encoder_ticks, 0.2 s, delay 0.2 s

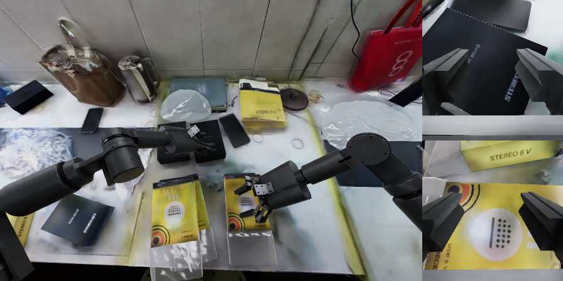R joints -48 55 44 -79 90 85 -70, 368 -176 88, -19 61 -77, 98 17 -11, 57. L joints -128 -105 152 -59 -20 49 -10, 596 -57 84, 42 -52 -75, -78 -62 0, 48. Camera 288 -99 635, 49 4 -87, 4 -100 -3
1500,2677,2549,1144,3075,3012,1256,57,587,859,3772,1379,1817,2605,1936,48

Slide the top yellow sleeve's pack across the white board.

1477,2662,2582,1162,3084,3010,1143,60,585,857,3772,1381,1811,2602,1945,50
